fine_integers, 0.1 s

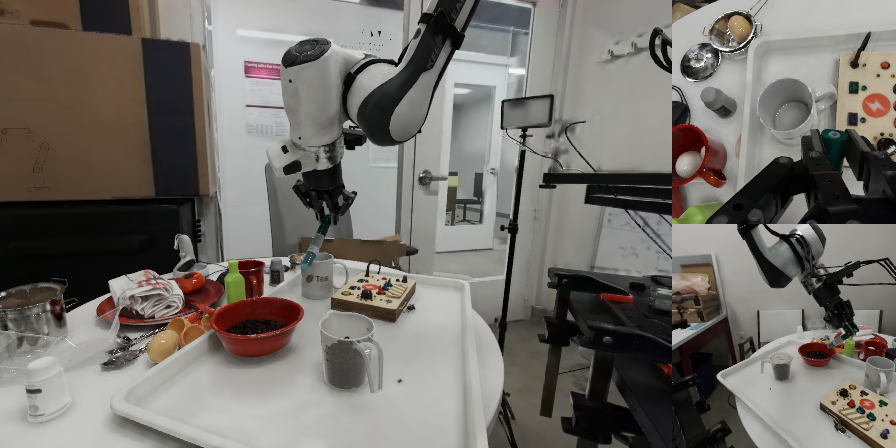R 626 -138 211, 18 -60 -78, -98 -8 -17, 19. Camera 335 482 322, 40 -90 -18, -92 -40 1
62573,-13759,21101,19282,-18816,8348,1934

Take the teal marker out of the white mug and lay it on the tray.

57863,-9778,20948,18212,-20694,7362,0
